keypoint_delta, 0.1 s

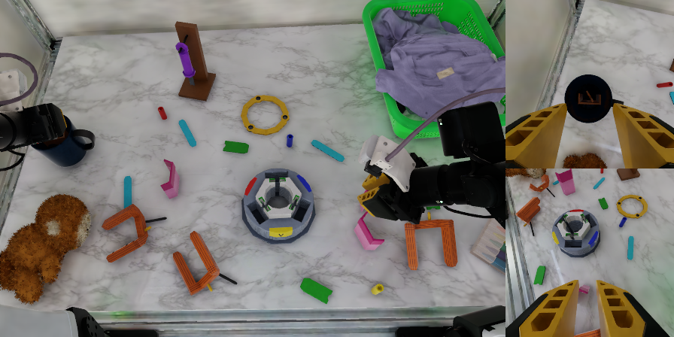R 162 568 239, -62 74 24, 41 5 91, 21. L -438 566 390, -14 78 61, 97 -1 24, 59. Camera 696, -4 89 45, 100 5 0

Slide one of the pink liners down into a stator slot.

R500495510531531494581540506 L556479473526503492513504508
